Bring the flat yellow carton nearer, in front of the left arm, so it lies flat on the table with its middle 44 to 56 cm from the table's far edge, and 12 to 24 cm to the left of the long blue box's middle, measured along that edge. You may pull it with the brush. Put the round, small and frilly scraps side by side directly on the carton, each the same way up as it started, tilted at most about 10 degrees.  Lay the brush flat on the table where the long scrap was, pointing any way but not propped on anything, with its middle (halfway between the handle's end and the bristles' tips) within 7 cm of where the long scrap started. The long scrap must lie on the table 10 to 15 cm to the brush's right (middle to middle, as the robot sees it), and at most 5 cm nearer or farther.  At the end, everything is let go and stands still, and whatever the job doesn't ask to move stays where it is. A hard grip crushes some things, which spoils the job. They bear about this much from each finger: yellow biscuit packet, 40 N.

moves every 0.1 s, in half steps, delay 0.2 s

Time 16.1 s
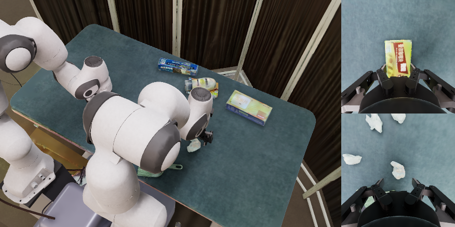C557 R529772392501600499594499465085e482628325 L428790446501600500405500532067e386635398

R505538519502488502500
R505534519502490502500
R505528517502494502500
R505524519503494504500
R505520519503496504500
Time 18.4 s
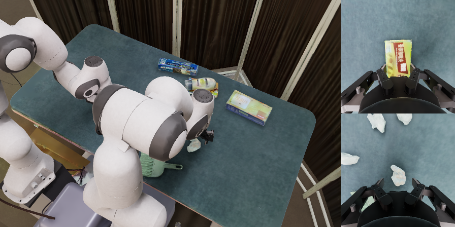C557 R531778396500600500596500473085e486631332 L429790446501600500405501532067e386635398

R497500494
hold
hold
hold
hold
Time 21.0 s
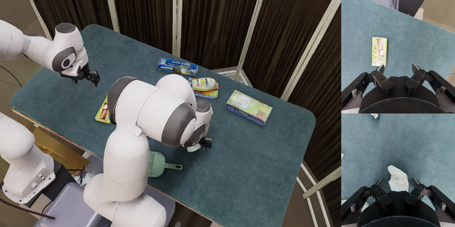C557 R531791394500600500596500474085e491637343 L405758458498600501402498519085e363626374

R498494498 L456462515499496496500
R498494498 L453458520499496496500
R498494498 L449456525500496498500
R498494498 L440450530500494498500
R498494498 L456462526
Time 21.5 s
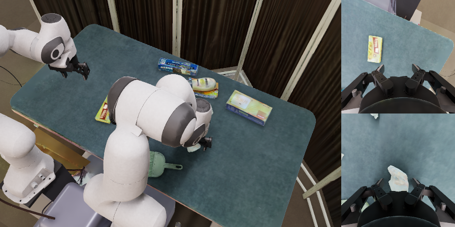C557 R531791394500600500596500474085e491637343 L395750461499600500401499514085e359625368

R498494498 L454458526500496498500
R497496496 L452456526500496498500
R497498494 L442450530500494498500
R497500494 L456462526
R497500494 L452460528500496498500
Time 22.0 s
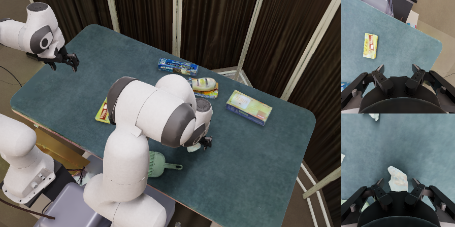C557 R531791395501600500596499474085e491636343 L385742466499600500400499509085e356626363

R497500494 L452460528500496498500
L450458529500496498500
L458462527
L463468524499498496500
L471474521
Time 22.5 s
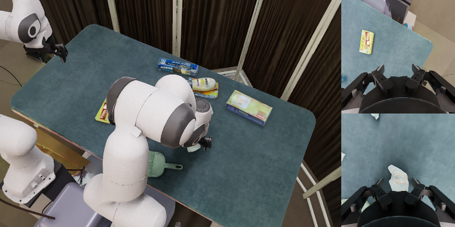C557 R531791394500600500596500474085e491636342 L374733470499600500400499503085e354626361

L477480518500500498500
L483484517
L486488514500500498500
L490490512
L490492512
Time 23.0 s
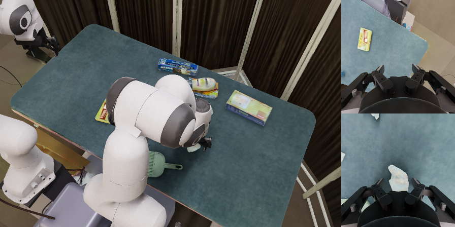C557 R531790394500600500596500474085e491636342 L368728473499600500400499500085e353626361

L490492512
L490492512500502498500
L494494511
L498498511
L501502508
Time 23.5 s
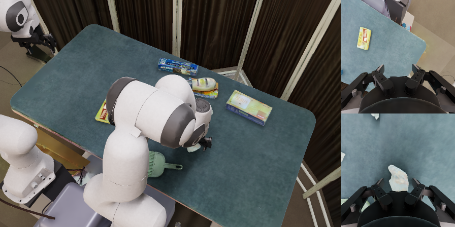C557 R531790394500600500596500474085e491636342 L365725475499600500400499499085e353626361

L503504506
L505504505
L505504505
L505504505
L505504505
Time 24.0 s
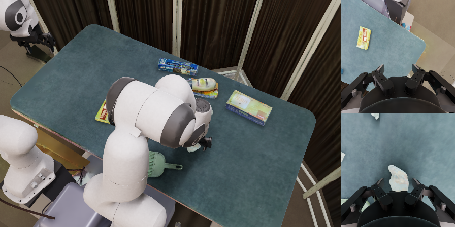C557 R531790394500600500596500474085e491636342 L364725475499600500400499499085e353626361

L507504505
L509504507
L507504505
L505504505
L503504506
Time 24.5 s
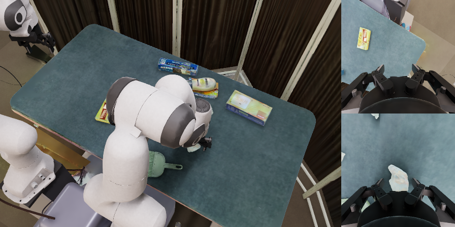C557 R531791394500600500596500474085e491636342 L364725475499600500400499501085e353626361

L501504506
L501504506
L503504504
L503502504
hold
hold
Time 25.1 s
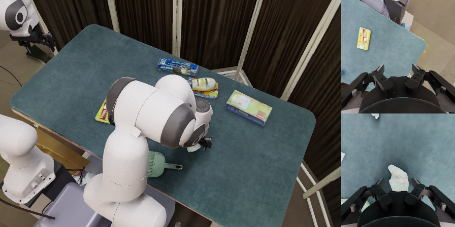C557 R531791394500600500596500474085e491636342 L364725475499600500400499501085e353626362

hold
hold
hold
hold
R500500502498498500460
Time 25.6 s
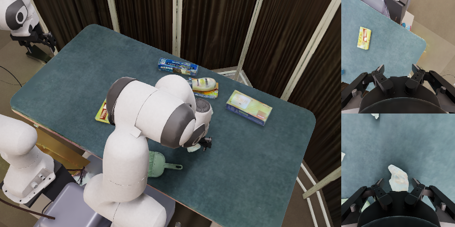C557 R531791394500600500596500474085e491636342 L365725476500600500400500500085e353626362

R500500502498498500460
R502500502500498500460
R502500502500498500460
R502500502500498500460
R500500500500500500460
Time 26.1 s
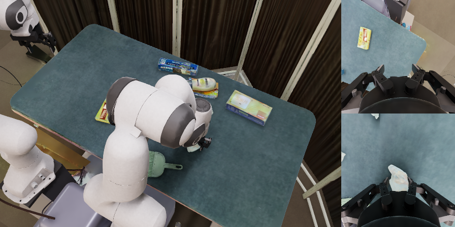C557 R531790394500600500596500474048e491636342 L365725476500600500400500500085e353626362

R500502500500500500464
R500502500500500500464
R500502500500500500464
hold
hold
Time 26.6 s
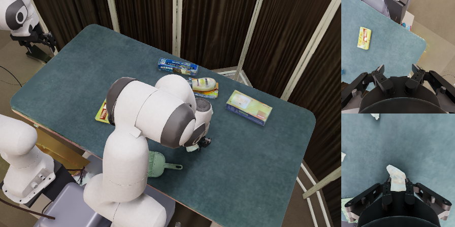C557 R531790394500600500596500474036e491636341 L365725476500600500400500500085e353626362

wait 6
R501476496
R505450493
R519440470
R534434448500498500490
R537444439
R536468425
R530490426
R523504433500496498490
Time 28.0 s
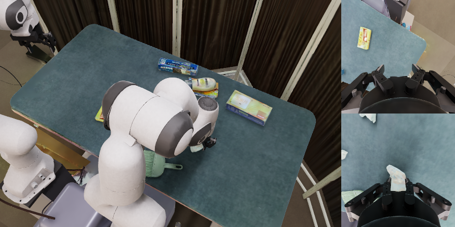C557 R536783390499600500597501474036e490633335 L365725476500600500400500500085e353626362

R519508444
R512514464
R507518479
R504522489
R503526493
